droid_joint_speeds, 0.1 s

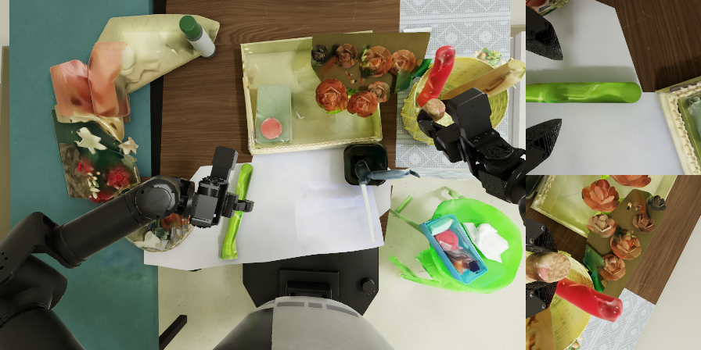R joints -14 -63 26 -122 -67 55 -22, 465 -283 200, 61 11 -79, 43 -88 21, 31. L joints -43 61 -78 -115 127 43 66, 248 209 93, -1 0 -100, -26 -97 0, 75. Camera 303 -6 934, 2 15 -99, 0 -99 -15

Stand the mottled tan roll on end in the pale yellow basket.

[-0.01, 0.02, 0.06, -0.01, 0.08, 0.02, -0.01, 0.71, 0.00, 0.00, 0.00, 0.00, 0.00, 0.00, 0.00, 0.17]
